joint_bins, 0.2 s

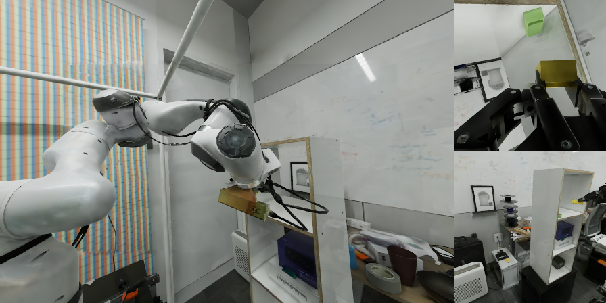R joints -110 -48 73 -144 108 85 -103, 540 -71 123, 68 57 -47, -48 82 29, 28. Camera 152 -453 253, 58 81 4, 81 -58 -6

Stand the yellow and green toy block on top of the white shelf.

139 122 101 137 118 127 136 0
